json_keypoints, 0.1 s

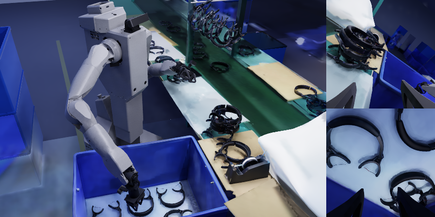R 576 -602 -177, 16 2 -99, -7 100 1, 43. L 449 164 211, 84 -54 0, -44 -69 57, 57. Camera 1239 -1330 1128, -47 68 -56, 83 56 0
{"right": {"points": [557.3, -604.3, -58.1, 578.3, -633.6, -176.8, 573.9, -571.1, -176.5]}, "left": {"points": [347.4, 228.6, 210.9, 431.6, 137.5, 232.5, 465.4, 190.6, 188.7]}}

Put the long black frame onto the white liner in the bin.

{"done": true}
